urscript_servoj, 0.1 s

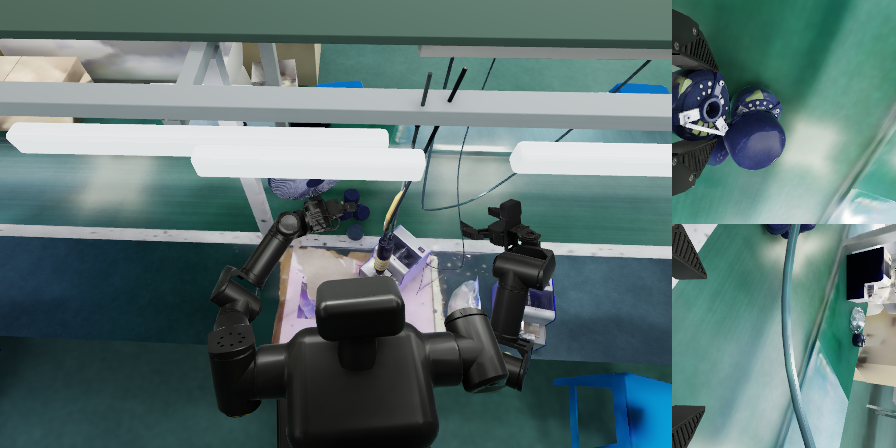R joints 2 -23 -35 -120 10 56 67, 488 -451 156, 77 29 -57, 37 -93 2, 108. L joints -47 17 -44 -76 105 38 52, 600 -33 67, 45 -39 -80, 4 -89 46, 63. Camera -128 41 1204, 51 -3 -86, -8 -100 -1
servoj([0.0297, -0.4020, -0.6050, -2.0963, 0.1825, 0.9708, 1.1775]) # right
rq_move(0) # right
servoj([-0.8197, 0.3015, -0.7700, -1.3296, 1.8356, 0.6616, 0.9086]) # left
rq_move(107) # left

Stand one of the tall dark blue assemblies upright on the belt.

servoj([-0.7767, 0.3683, -0.8161, -1.4259, 1.6841, 0.6225, 0.7997]) # left
rq_move(137) # left
